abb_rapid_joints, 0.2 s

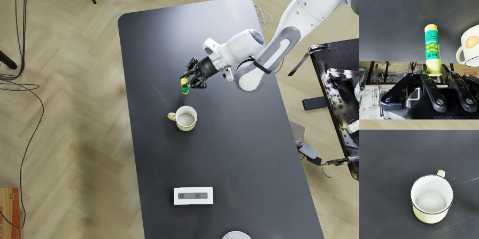R joints -45 58 36 -104 7 197 -46, 764 -177 120, 73 5 -68, -7 100 0, 30. Camera 857 301 1174, -4 -29 -96, -99 16 -1
MoveAbsJ [-45.0,58.4,35.7,-103.9,6.6,197.0,-45.9], vmax, fine, tool0;
g_MoveTo 30.0;

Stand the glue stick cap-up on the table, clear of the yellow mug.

MoveAbsJ [-45.2,63.2,36.8,-98.7,4.7,198.1,-46.8], vmax, fine, tool0;
g_MoveTo 0.0;
